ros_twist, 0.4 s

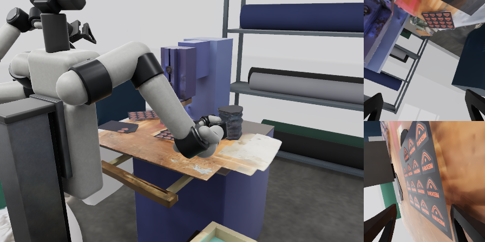R 501 -72 42, 38 81 -46, -20 -41 -89, 60. L 275 254 422, 79 1 -61, -33 85 -41, 89. Camera -492 -701 534, 79 52 -34, 55 -83 0

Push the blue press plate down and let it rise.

right_twist: {linear: {x: -0.038, y: -0.070, z: 0.003}, angular: {x: -0.01, y: -0.01, z: 0.00}}
right_gripper: {position: 0.060}
left_twist: {linear: {x: 0.000, y: 0.000, z: 0.000}, angular: {x: 0.00, y: 0.00, z: 0.00}}
left_gripper: {position: 0.089}
